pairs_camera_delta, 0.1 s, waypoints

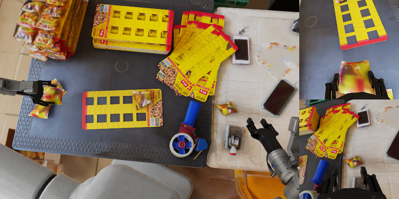R 363 77 945, -15 -63 76, 96 9 27, 46. L -385 -20 1105, 72 15 67, -7 99 -15, 61. Camera 1142, 0 -26 -96

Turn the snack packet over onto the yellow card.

R: position x=-41 y=-12 z=+6 rotation rx=+0.3 ry=-5.3 rz=-1.6 grip=-1 | L: position x=+49 y=-5 z=-16 rotation rx=+1.4 ry=+1.1 rz=+1.8 grip=-5
